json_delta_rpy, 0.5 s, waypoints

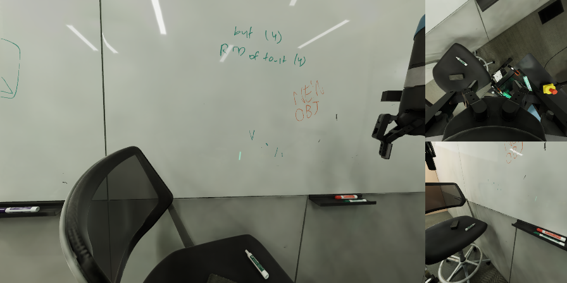R 328 -4 324, 1 -2 -100, -68 -74 1, 85. Camera 133 553 399, 92 -35 -16, -35 -94 6

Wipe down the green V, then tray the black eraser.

{"arm": {"position": {"x": 24.2, "y": 65.7, "z": -60.0}, "rotation": {"roll": -0.1, "pitch": 0.2, "yaw": 13.9}}}
